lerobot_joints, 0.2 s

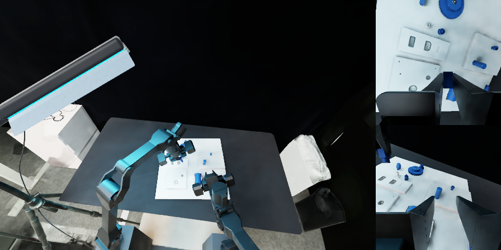R joints 23 53 14 18 12 -10, 298 -158 124, 92 18 -35, 27 -93 24, 29. L joints -32 114 102 -62 8 -55, 368 -6 126, 17 -26 -95, 35 -89 30, 9. Camera -44 -67 861, 66 4 -75, 7 -100 1
{"right_j1.pos": 23.3, "right_j2.pos": 52.7, "right_j3.pos": 13.7, "right_j4.pos": 18.2, "right_j5.pos": 11.8, "right_j6.pos": -10.3, "right_grip.pos": 34, "left_j1.pos": -31.6, "left_j2.pos": 114.3, "left_j3.pos": 102.3, "left_j4.pos": -61.7, "left_j5.pos": 7.6, "left_j6.pos": -54.8, "left_grip.pos": 11}

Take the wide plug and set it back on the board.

{"right_j1.pos": 25.2, "right_j2.pos": 54.4, "right_j3.pos": 13.3, "right_j4.pos": 20.9, "right_j5.pos": 12.9, "right_j6.pos": -10.8, "right_grip.pos": 34, "left_j1.pos": -31.4, "left_j2.pos": 114.4, "left_j3.pos": 103.2, "left_j4.pos": -63.0, "left_j5.pos": 8.9, "left_j6.pos": -55.6, "left_grip.pos": 0}
